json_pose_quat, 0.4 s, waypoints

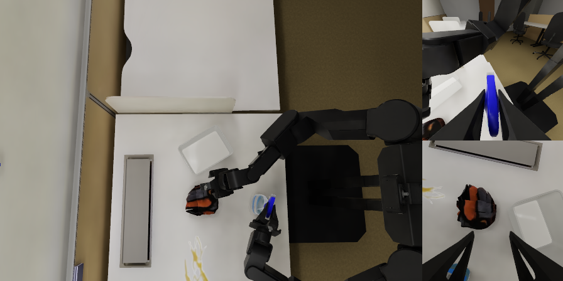R 540 -44 151, 47 9 -88, 21 -98 1, 64. L 331 42 262, -36 -87 -34, -93 38 0, 23. Camera 555 -14 1367, -1 -17 -98, -100 2 1
{"right": {"position": [0.540, -0.044, 0.151], "rotation": [0.021, -0.963, -0.102, -0.248], "gripper": 0.064}, "left": {"position": [0.331, 0.042, 0.262], "rotation": [0.479, 0.455, -0.678, 0.321], "gripper": 0.023}}

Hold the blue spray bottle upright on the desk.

{"right": {"position": [0.506, -0.081, 0.186], "rotation": [0.057, -0.930, -0.142, -0.335], "gripper": 0.070}, "left": {"position": [0.330, 0.042, 0.261], "rotation": [0.476, 0.457, -0.681, 0.317], "gripper": 0.000}}
